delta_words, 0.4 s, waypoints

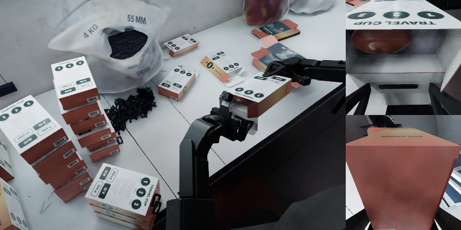R 326 552 630, -81 -6 -58, -14 -95 29, 55. L 212 579 484, 77 34 55, 64 -30 -71, 79. Camera 832, 0 75 66, 100 1 0

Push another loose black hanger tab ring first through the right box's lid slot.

R left 1 up 1 near 4 ccw 1 close 5 L left 23 up 12 near 12 tipnear 1 cw 1 open 1
